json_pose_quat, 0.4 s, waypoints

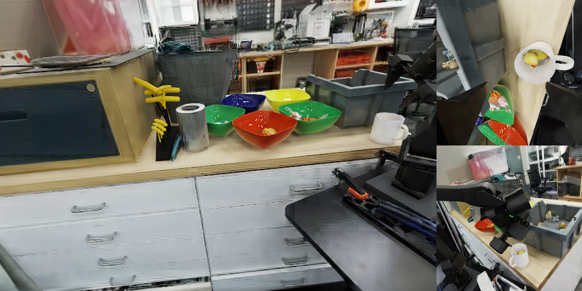R 206 -205 159, 46 3 -89, -85 32 -43, 83. Camera -187 571 393, 82 -32 -48, -40 -91 -8
{"arm": {"position": [0.206, -0.205, 0.159], "rotation": [0.202, -0.570, 0.787, -0.126], "gripper": 0.083}}

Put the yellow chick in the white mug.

{"done": true}
